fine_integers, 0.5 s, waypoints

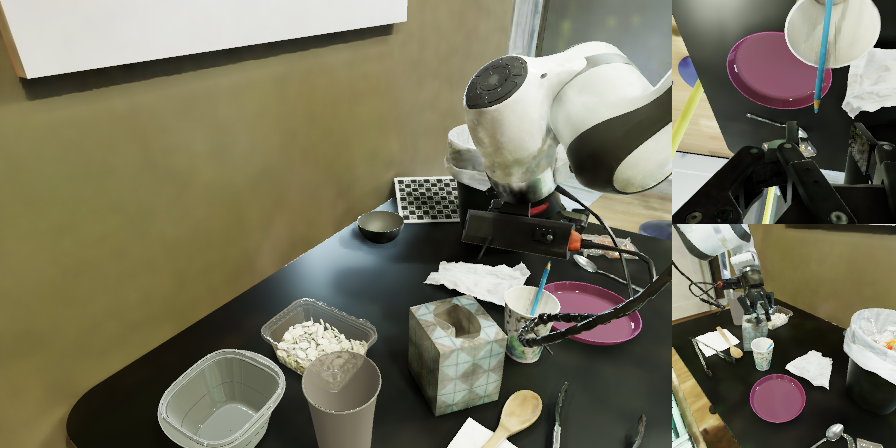R 400 -68 225, -7 -57 -82, 99 6 -13, 40. Camera 204 600 595, 63 -63 -46, -72 -69 -5
40010,-6792,22512,18161,20063,-6994,3969

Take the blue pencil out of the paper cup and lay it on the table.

40270,-9951,15881,19720,18024,-7601,4006
